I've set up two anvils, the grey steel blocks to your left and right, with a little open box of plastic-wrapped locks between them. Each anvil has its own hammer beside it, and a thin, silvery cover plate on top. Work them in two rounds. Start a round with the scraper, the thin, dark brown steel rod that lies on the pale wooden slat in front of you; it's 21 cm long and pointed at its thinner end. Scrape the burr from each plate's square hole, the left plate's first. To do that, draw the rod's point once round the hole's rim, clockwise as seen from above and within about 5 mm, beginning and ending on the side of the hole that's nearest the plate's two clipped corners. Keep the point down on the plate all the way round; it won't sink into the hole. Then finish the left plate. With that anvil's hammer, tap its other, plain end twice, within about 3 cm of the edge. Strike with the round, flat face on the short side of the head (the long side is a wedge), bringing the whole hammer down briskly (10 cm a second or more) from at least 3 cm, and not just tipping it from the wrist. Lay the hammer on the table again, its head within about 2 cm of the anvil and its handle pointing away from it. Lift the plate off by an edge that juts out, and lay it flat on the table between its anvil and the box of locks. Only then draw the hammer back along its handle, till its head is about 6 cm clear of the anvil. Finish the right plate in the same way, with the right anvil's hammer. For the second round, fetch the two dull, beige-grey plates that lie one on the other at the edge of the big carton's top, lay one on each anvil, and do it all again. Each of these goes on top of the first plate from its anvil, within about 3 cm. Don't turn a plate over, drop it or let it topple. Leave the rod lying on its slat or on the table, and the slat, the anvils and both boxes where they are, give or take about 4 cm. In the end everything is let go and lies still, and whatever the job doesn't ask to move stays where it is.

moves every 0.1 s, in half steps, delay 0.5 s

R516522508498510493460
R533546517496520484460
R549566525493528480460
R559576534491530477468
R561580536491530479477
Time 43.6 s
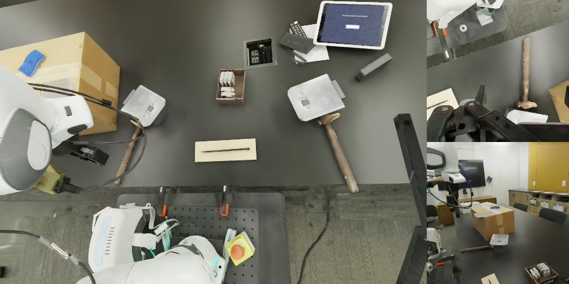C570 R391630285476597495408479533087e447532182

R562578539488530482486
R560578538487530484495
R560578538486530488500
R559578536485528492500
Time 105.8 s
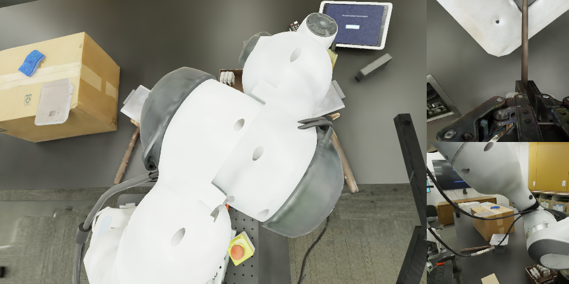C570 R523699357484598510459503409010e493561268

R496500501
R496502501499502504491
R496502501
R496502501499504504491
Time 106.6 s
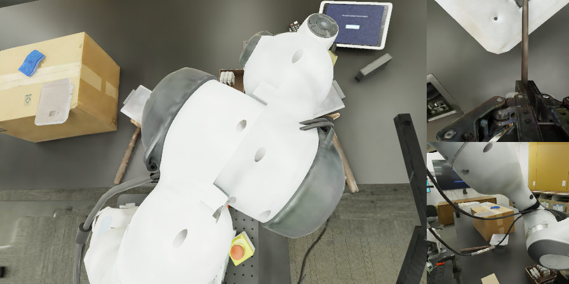C570 R522699358482598511456502410010e494561267

R498500501499504504491
R498500501
R498502501
R498502501499502504491
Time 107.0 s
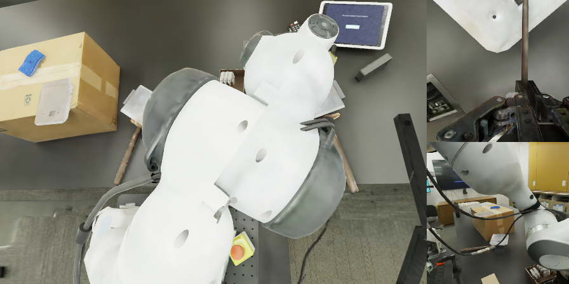C570 R522699358481597512455502411010e494561267

R497500503
R499500504501504504491
R497500503
R497502503
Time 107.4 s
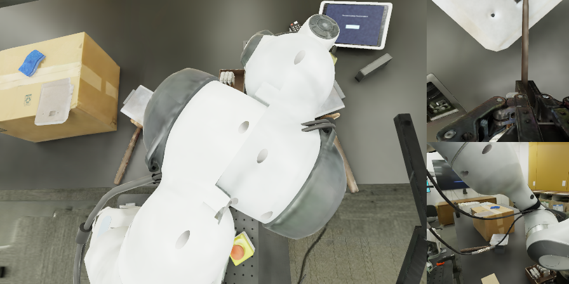C570 R521699358480597512453501412010e494562267

R498502501
R498502501
R498502501
hold
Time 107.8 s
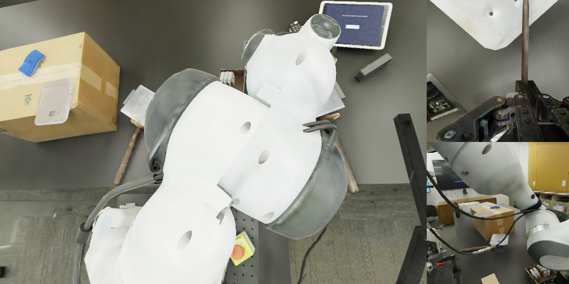C570 R521699358479597512452501412010e494562267

hold
hold
R498502501500502500491
R498502501500504502491
R498502501
R498500501
R498500501500504502491
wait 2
R498498501501502502491
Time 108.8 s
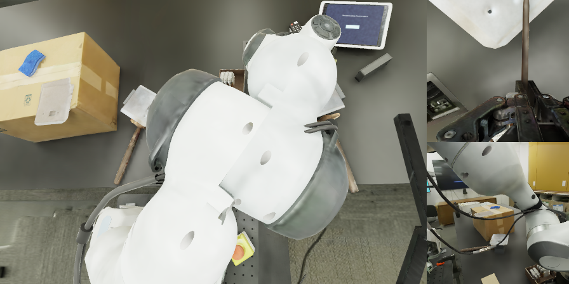C570 R520699359478597513451500413010e495562267

hold
hold
R500498500501498502491
R498498501
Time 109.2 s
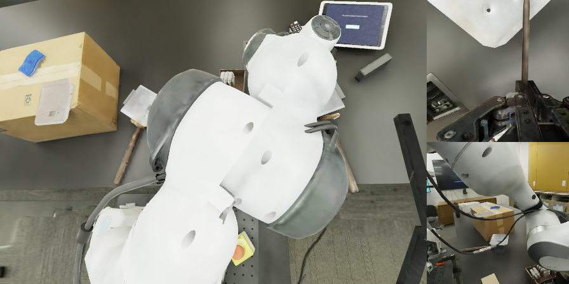C570 R520699359477596513449500414010e495562267

hold
R498500501502496500491
R498500501504494501491
R497500503504494501491
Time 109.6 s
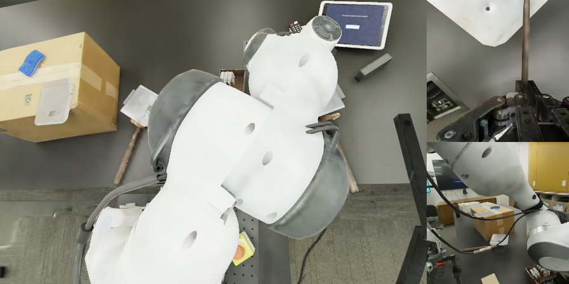C570 R520699359476596514449499414010e495562267

R498500501504492501491
R500500502504492501491
R498500501504492501491
R498500501504492501491
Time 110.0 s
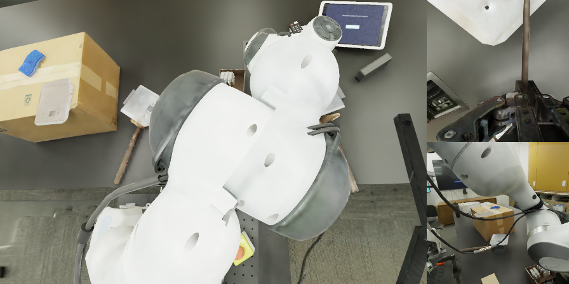C570 R519699359475596514449499414010e495563267

R497500503504492501491
R497500503504494501491
R500500502502494500491
R500498502
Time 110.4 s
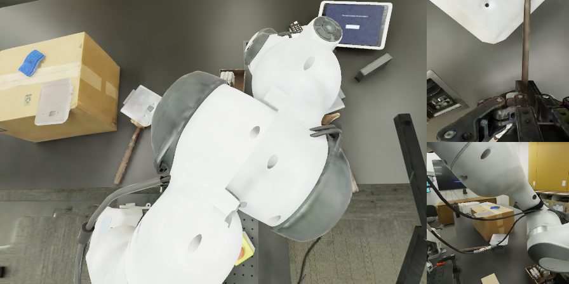C570 R519699359474596514450500413010e496563266

R500498502502496500491
R499498504
R500498502501496502491
R500498502
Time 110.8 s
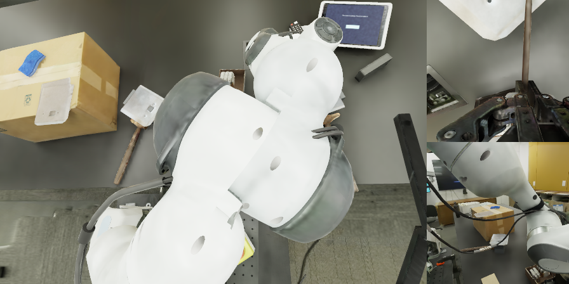C570 R518699360473595515452500412010e496563266

R500500502501496502491
hold
R499500504504498501491
hold
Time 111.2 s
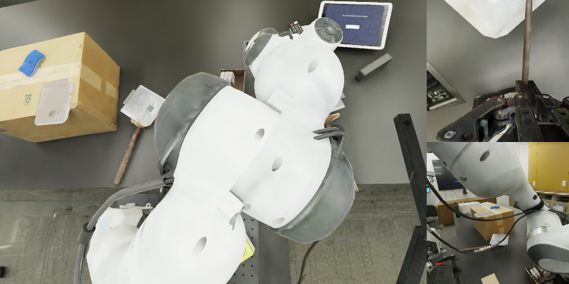C570 R517699360473595515454501411010e497563266

R499500504502498500491
R499502504502496500491
hold
R498502501502496500491
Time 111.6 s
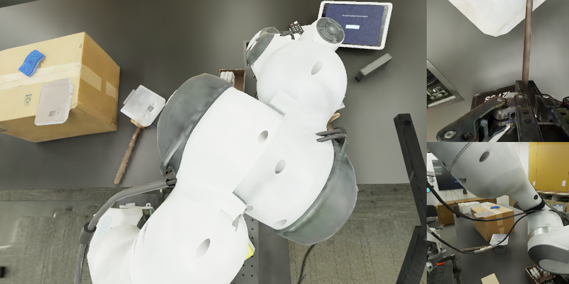C570 R517699360471595515455501410010e497563266

R498500501
R498500501501496502491
hold
hold
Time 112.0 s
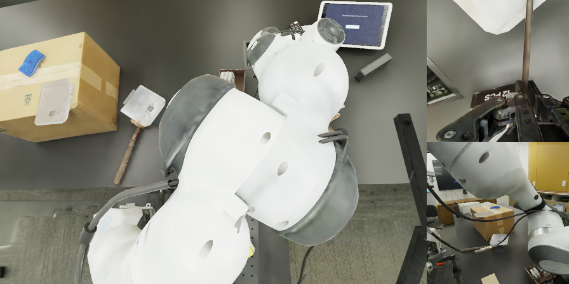C570 R517699360471594516457502410010e498564265

hold
hold
hold
hold
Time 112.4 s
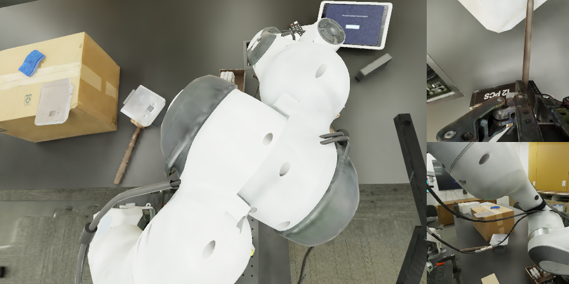C570 R517699361470594516458502409010e498564265

R500462500499504498491
R500424500497506497491
R500410494488518489491
R500406485480532482491
R494422476473542475491
R490442466470546472491
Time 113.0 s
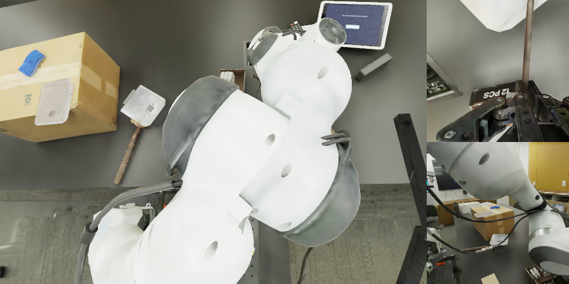C570 R517698361469594516459502409010e497563265

R486458457469548467491
R488466451471550468491
R491472448475554467491
R491476448477554467491
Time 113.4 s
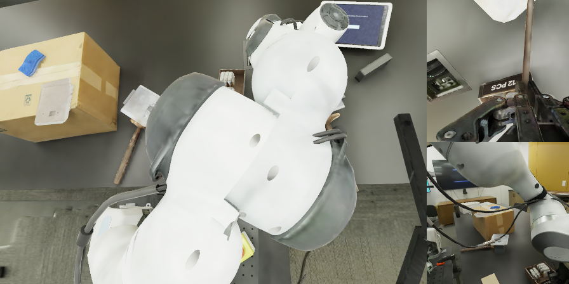C570 R516688363475596514447499415010e492558266

R491480446482556466491
R489482448486556465491
R485486447490556465491
R482488448492556465491
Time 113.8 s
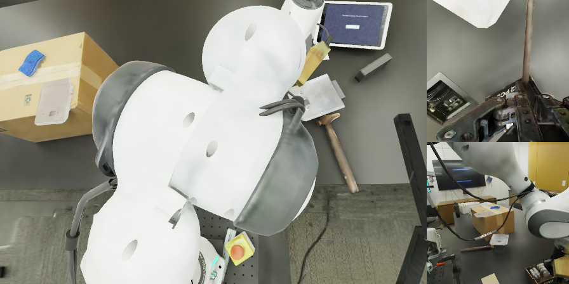C570 R513686361487599506431495427010e483553268

R476492448496556466491
R474496448501556465491
R470500447505556466491
R466502446508556469491
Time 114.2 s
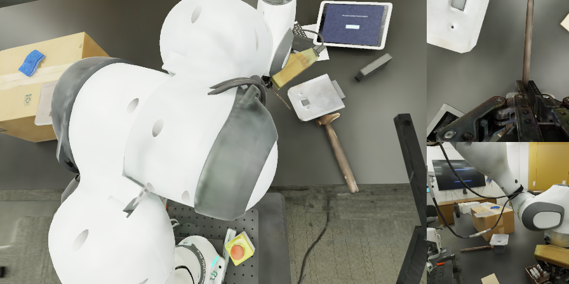C570 R510687355500600496415498447010e474550270

R461506444512556470491
R457508443513556472491
R451510440515556475491
R447512439516558477491
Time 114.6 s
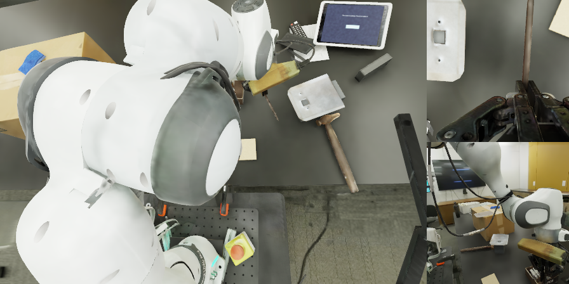C570 R506690349512599489405509471010e466549272

R444514438520558480491
R442518438521558483491
R442520438522558485491
R439522439521558489491
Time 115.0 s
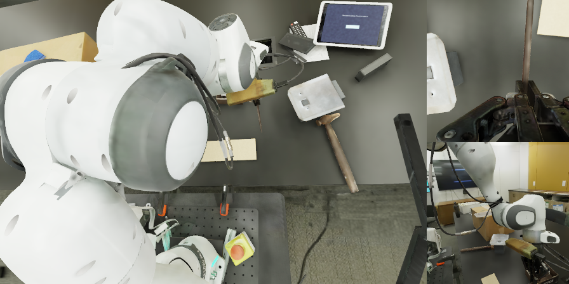C570 R498696341522597486402522501010e458548274

R441524441521558491491
R442526444522558495491
R445528447521560499491
R449532450522560502491
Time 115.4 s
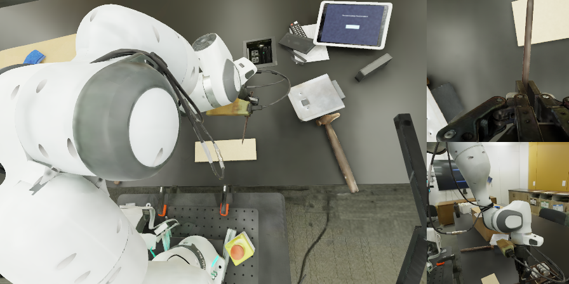C570 R489701334524596485407528526010e452548275

R454532453522560504491
R456534456520560503491
R459534459519562505491
R462532461519562507491
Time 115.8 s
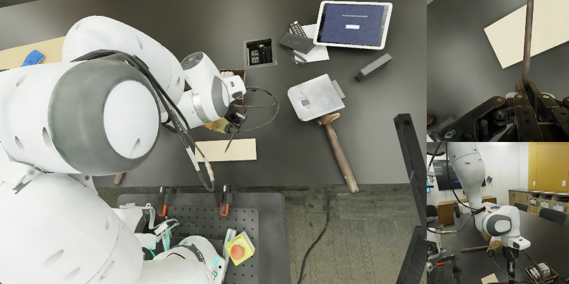C570 R479707325522596485420526554010e447548275

R472532466518560509491
R479532468518560511491
R489530472517560513491
R492530475515562512491
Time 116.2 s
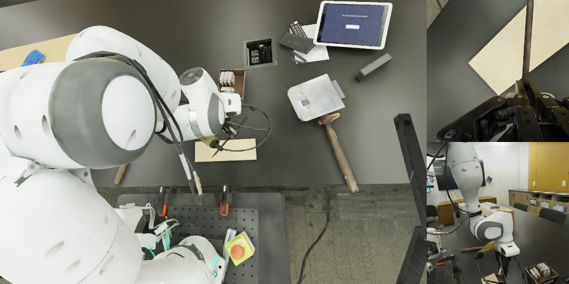C570 R473714319515598487438520576010e447550277

R497526481515562514491
R498524485515560514491
R498528491515556514491
R500532494514554512491
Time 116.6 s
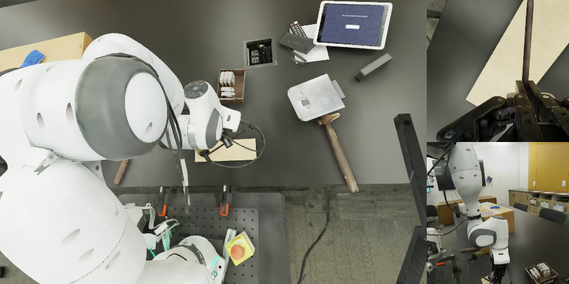C570 R469720316507599489457513589010e451553279

R501524494511540507491
R501524496507528504491
R500522502506518500491
R500520506505514497491
